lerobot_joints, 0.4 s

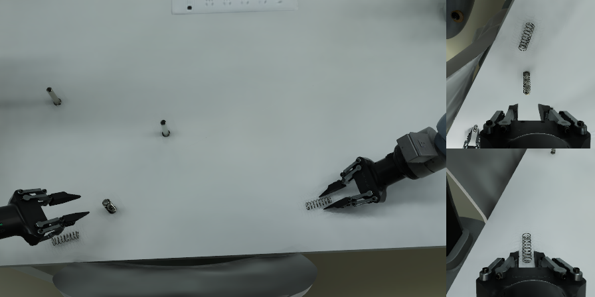R joints -25 36 -22 80 18 8 -75, 393 -177 10, -18 69 -71, 97 25 0, 24. L joints -28 6 84 -111 129 -10 -39, 377 284 110, 35 -61 -71, 87 50 0, 34. Camera 135 40 968, 37 -2 -93, -4 -100 0
{"right_j1.pos": -24.7, "right_j2.pos": 36.2, "right_j3.pos": -21.7, "right_j4.pos": 80.3, "right_j5.pos": 18.0, "right_j6.pos": 7.7, "right_j7.pos": -75.2, "right_grip.pos": 23, "left_j1.pos": -28.3, "left_j2.pos": 6.2, "left_j3.pos": 83.9, "left_j4.pos": -110.6, "left_j5.pos": 128.9, "left_j6.pos": -10.1, "left_j7.pos": -39.0, "left_grip.pos": 33}

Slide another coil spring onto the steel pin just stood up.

{"right_j1.pos": -24.4, "right_j2.pos": 35.7, "right_j3.pos": -21.4, "right_j4.pos": 81.5, "right_j5.pos": 18.0, "right_j6.pos": 8.3, "right_j7.pos": -75.3, "right_grip.pos": 0, "left_j1.pos": -28.3, "left_j2.pos": 6.2, "left_j3.pos": 83.9, "left_j4.pos": -110.6, "left_j5.pos": 128.9, "left_j6.pos": -10.1, "left_j7.pos": -39.0, "left_grip.pos": 33}
